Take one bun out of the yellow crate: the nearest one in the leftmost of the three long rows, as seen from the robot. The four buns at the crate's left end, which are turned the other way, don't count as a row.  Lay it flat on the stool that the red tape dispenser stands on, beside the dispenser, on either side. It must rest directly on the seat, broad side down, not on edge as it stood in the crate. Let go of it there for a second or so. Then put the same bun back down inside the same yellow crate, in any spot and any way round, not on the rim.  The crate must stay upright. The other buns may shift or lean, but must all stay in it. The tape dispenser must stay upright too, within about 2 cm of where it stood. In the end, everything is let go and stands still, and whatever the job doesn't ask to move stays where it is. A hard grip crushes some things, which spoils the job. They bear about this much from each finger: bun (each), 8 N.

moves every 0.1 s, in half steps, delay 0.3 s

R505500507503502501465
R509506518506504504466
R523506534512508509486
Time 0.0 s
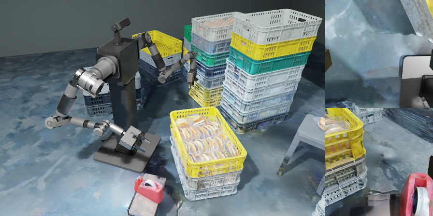C535 R474777537587538469467499406080e331752580 L564772724502600496465497407080e512751752

R535506549516512513500
R552502568523520515500e635532661
R564502583528524519500e666516676
R578498597533526520500
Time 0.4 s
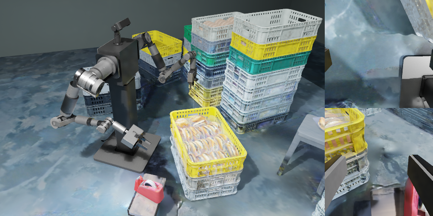C535 R478780542582548467462502407047e343755594 L564772724502600496465497407080e512751752

R585496605533528522500
R590496614536528523500e666496542
R593492615533526522500e655524463
R593490598525522523500
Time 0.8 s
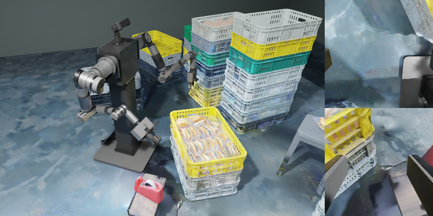C535 R488782556565566464446508416046e372758619 L564772724502600496465497407080e512751752

R591492597526522525500
R589492599528524524500e665480433
R590492595526524525500e661464433
R587496587525524527500
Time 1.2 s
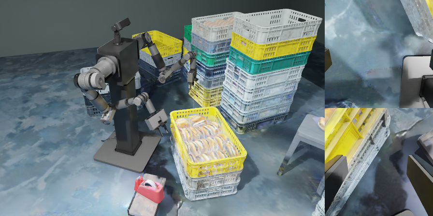C535 R506785583538589474424514436046e410756617 L564772724502600496465497407080e512751752

R584498591527522526500
R575506590525520523500e618424455
R566514582520518520500e601422457
R552522568512514517500
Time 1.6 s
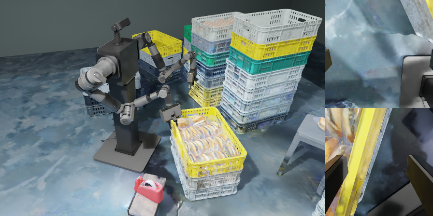C535 R524786604515598490411509456046e441747606 L564772724502600496465497407080e512751752

R541526560509510514500
R524528549507506508500
R515526529501502504500
R505522519
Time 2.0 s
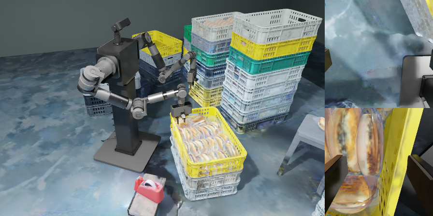C535 R535790619503600502406503467046e457734600 L564772724502600496465497407080e512751752

R501516508
R499510504
R496506501
R496504501
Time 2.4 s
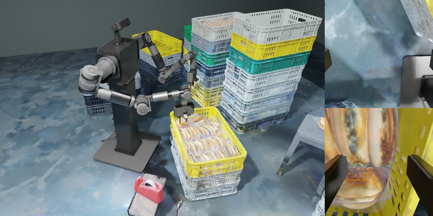C535 R538794626500600505405502469046e463727598 L564772724502600496465497407080e512751752

R496504501
R494504502
R496504501
hold
hold
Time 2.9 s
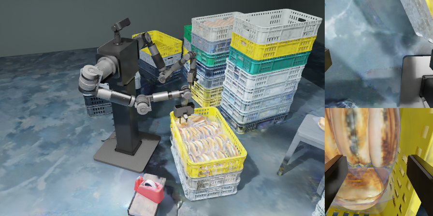C535 R538795626500600505405502469046e463727598 L564772724502600496465497407080e512751752

hold
R494518500
R489536498500502500500
R486552497
R489558498
R491556499
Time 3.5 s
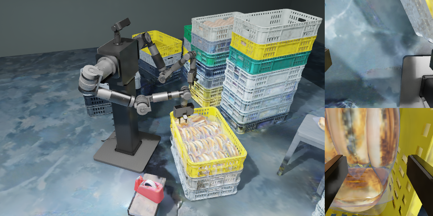C535 R537799626500600505405502469046e462729598 L564772724502600496465497407080e512751752

R496554499
R497544499
R497532499
R497520499
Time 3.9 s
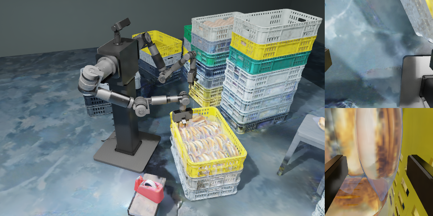C535 R536810626501600505405502470046e460731598 L564772724502600496465497407080e512751752

R498514501
R503510501498500501509e511490494
R504504501498500501509e512486493
R508500493498498501508
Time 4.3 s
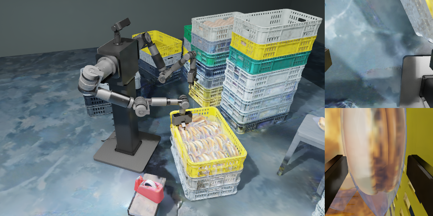C535 R535816626500600505405502470046e461731598 L564772724502600496465497407080e512751752

R506502500500500500506
R506500500
hold
hold
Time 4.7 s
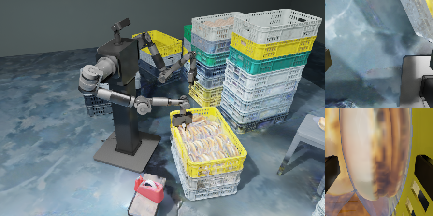C535 R536817626500600504405501470060e462729597 L564772724502600496465497407080e512751752

hold
R499506498
R497512499502498499500
R496510499502498499496
R495508498
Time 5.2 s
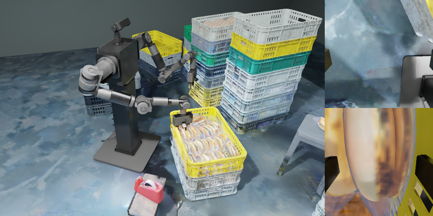C535 R537817626500600504405501470060e463728598 L564772724502600496465497407080e512751752

R497506499500500500494
R500504500500500500495
hold
hold
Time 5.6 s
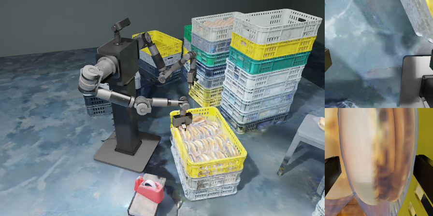C535 R536819626500600505405502469053e462729597 L564772724502600496465497407080e512751752

R499500498498500501495
R500500500499500503495
R502500499500500500494
R499500498500500500495e499504496
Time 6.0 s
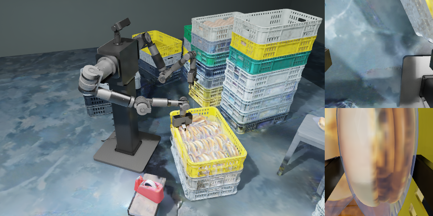C535 R536819626500600505405501469050e462729597 L564772724502600496465497407080e512751752

hold
R501500497
R497494499500504500500
R496488499500510500500
